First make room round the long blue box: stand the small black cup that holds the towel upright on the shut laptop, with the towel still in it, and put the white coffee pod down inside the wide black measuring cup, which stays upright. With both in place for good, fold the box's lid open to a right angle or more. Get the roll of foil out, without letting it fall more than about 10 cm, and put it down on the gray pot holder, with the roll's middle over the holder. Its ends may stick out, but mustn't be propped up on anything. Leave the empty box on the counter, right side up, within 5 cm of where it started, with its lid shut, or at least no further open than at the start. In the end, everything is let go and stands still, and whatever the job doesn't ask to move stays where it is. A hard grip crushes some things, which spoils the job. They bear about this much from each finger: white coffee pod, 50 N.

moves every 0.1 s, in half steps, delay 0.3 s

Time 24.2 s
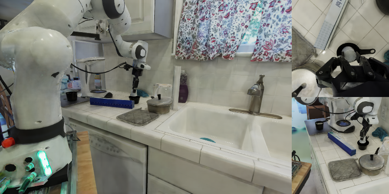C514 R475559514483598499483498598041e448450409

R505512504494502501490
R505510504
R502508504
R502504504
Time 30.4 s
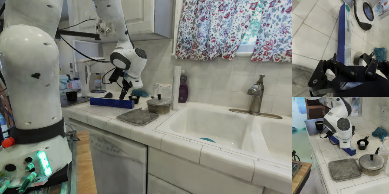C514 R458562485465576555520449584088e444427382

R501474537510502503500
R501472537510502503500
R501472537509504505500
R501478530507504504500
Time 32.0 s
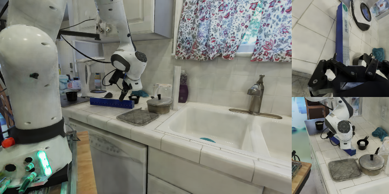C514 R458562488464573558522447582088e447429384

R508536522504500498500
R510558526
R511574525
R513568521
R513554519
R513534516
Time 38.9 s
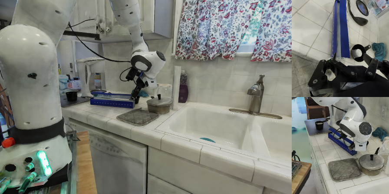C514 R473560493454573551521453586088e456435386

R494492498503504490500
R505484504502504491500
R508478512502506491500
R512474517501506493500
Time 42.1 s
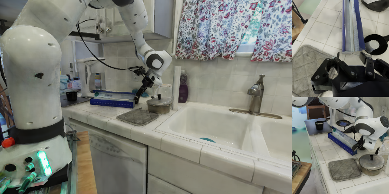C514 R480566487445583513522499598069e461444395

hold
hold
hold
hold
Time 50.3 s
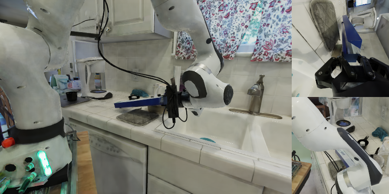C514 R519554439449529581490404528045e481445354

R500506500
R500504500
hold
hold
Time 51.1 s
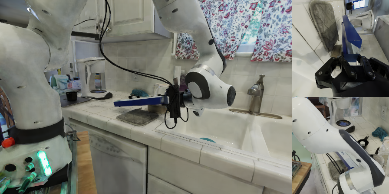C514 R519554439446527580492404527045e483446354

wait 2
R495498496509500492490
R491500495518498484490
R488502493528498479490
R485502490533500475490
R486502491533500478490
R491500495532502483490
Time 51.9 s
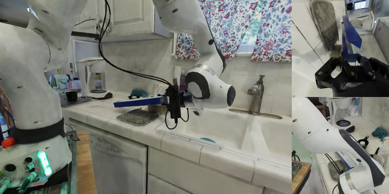C514 R519554439446526580488404524045e483446354

R496496499531502484490
R499492504530502486490
R499490507530502486490
R501490508529502487490
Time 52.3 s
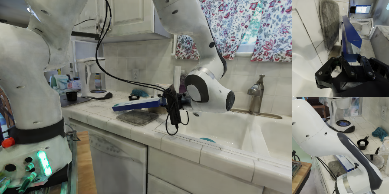C514 R517554437445523580477403512045e483447353

R502490507529502487490
R502490507530502486490
R505492507530500486490
R506492508529500487490
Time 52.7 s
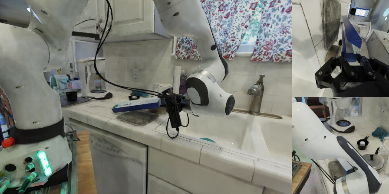C514 R515554436444518581471404502045e484448352

R509496508523502491490
R509498508518504494490
R509500508514504496490
R511504506509506495490
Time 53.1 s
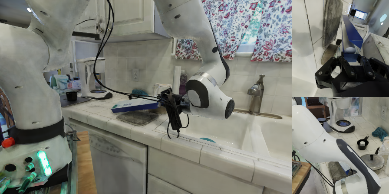C514 R515553436443514581466406492045e485449351

R511506509509506495490
R511506509508506496490
R509508508507506498490
R511510506504504498490
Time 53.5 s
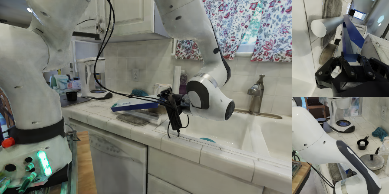C514 R514551436443511581465407488045e486450350

R508508506
R506506505
R502504504
hold
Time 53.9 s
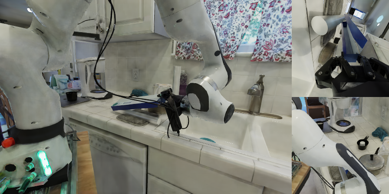C514 R515552436444508583464408485045e487452349

hold
hold
hold
hold
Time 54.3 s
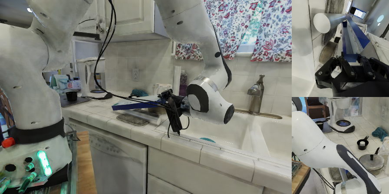C514 R516552437445508583464408485045e487452348

R494476495492502504490
R489454491485504509490
R492426494466510519490
R491404495451514527490
R493408502430522535490
R492420506414526538490
R484438516404530540490
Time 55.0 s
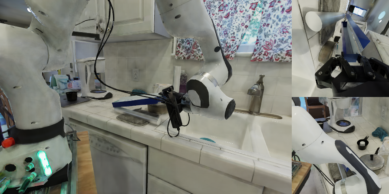C514 R517548437446511584469405493045e484448349

R476448519400530542490
R450466532404526540490
R430482541406522539490
R406502557419516532490
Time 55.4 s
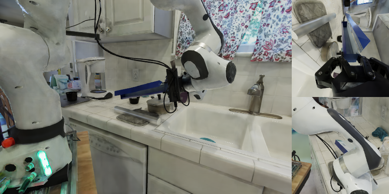C514 R520536440452533581490406533045e469434354

R387514571429510527490
R377522577434506523490
R374526578438504522490
R377524577439504520490
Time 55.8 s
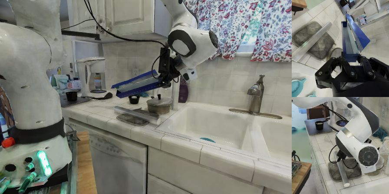C514 R511532450451556567511428569045e456426361

R382522577441504519490
R387518581442504520490
R392516587442504520490
R397520594444504521490
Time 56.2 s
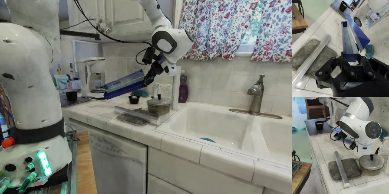C514 R490534465444567549520453586045e451425367

R400524599444502521490
R429546589456502518490
R458564577466500516490
R497582547477500509490
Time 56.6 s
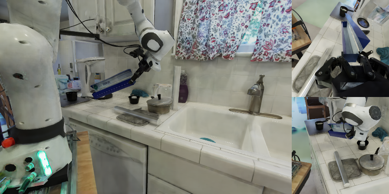C514 R471535479439573531525480595045e451427374

R524592528483500504490
R541598510488500498490
R544596500491500495490
R539594496491500492490
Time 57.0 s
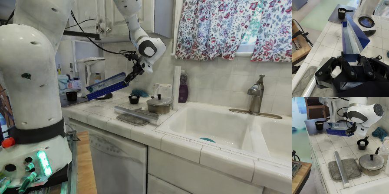C514 R462543489434573521526496597045e457434384

R535594495493498489490
R529592496495496488490
R527592496495496488490
R524592493495494488490
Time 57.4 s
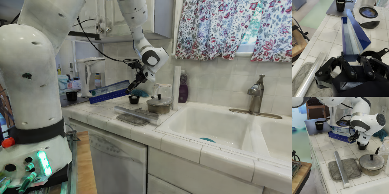C514 R467556490435573520528499596045e463441388

R522590492495494488490
R518580491493494489490
R513570487495494491490
R509550489496494492490
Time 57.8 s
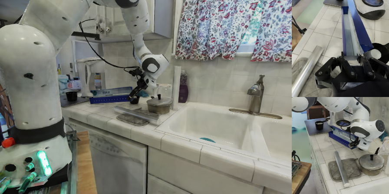C514 R470567489438576519528499596045e466445391

R508532491495494493490
R508522491495494493490
R508516491497494495490
R508516491497494495490
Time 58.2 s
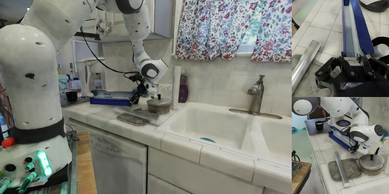C514 R471575489440578519529499596045e468448393

R508516491497494495490
R506514492495496496490
R503510497
R501506498
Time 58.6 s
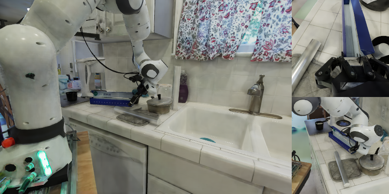C514 R471576488441579518528499596045e468449394

hold
hold
hold
hold
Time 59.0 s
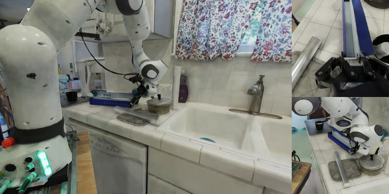C514 R471577488442580516526499597045e467449394

hold
hold
R500496500500500500527
R499496502500500500527
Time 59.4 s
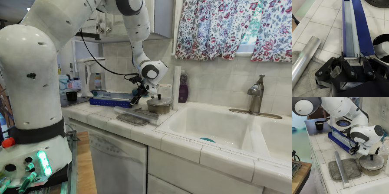C514 R472578488442580516526500597045e468449395

R498496499500500500527
R497498497500500500521
R497482503502500501513
R499468507
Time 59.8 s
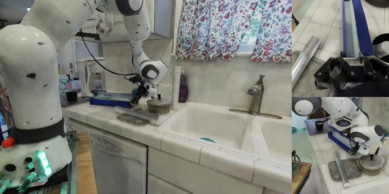C514 R472578488442580516526500597055e468449395

R499468507
R496472505
R493480496499498502472
R489486491499498502472
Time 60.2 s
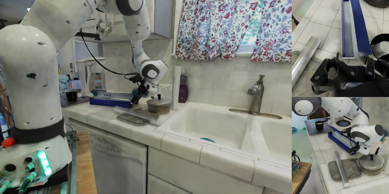C514 R472577488442580516526499596072e467449394

R489488491499498502460
R491488492500500500460
R492488494500500500460
R492490494500500500460
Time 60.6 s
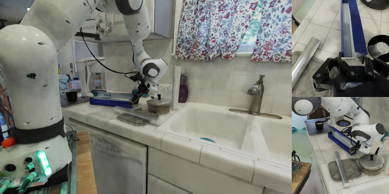C514 R473575489442580516526500596056e467449394

R492490494500500500460
R492488494500500500460
R490490490500500500521
R492494488500500500521
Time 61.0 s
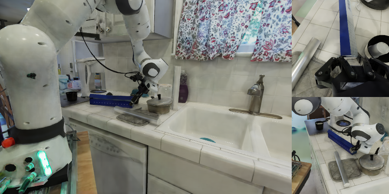C514 R473575489442580516526500596045e467449394

R492472488500500500521
R493450489502500501515
R475426495502498501506
R458410504
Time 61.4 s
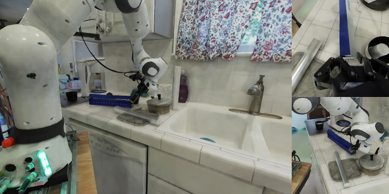C514 R472574488442580515526500597055e466447394

R454424509
R454442512500500503500
R471470507
R483490504
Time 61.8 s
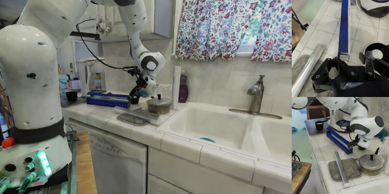C514 R469564488442581514524500597066e463443391

R495502503
R497504503
R499504504
R501502506
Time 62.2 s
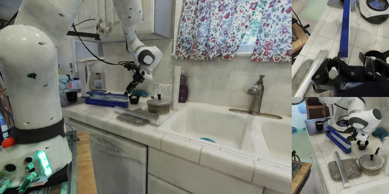C514 R464558489443581513523501597066e459439390

R501502506
R502502504
R503504503
R503504503
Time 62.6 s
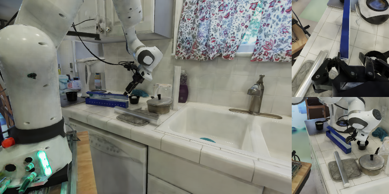C514 R464558489442580513524501597066e459439390

R502504501
R500504503
hold
hold
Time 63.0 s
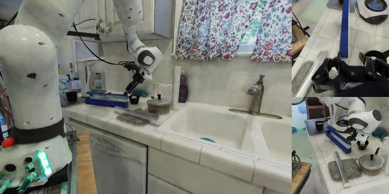C514 R464558489442580514525501597066e459439390

R502500504
R502498504
R502498504
R463498482501508498500
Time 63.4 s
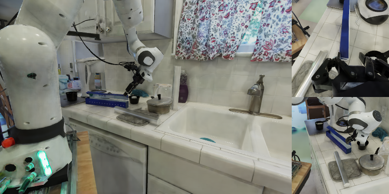C514 R464559489441580514524501597066e459439390

R422496462501516498500
R422498446496514499500
R439496432487508497500
R468500432481504498500
R483508439477506499500
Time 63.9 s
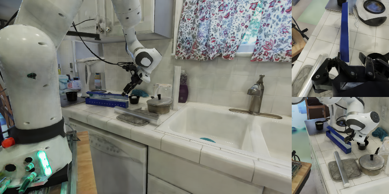C514 R457560488439578518529501596066e458438389

R489522450472504503500
R493534455468502505500
R497538469472500503500
R499540486477498502500
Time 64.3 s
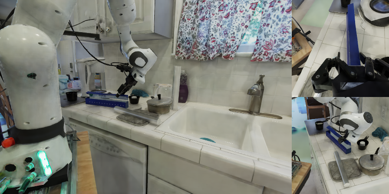C514 R452560482439578514530506595066e455435387

R501530496483498499500
R503518500487498497500
R504508498490498497500
R505502497490498497500
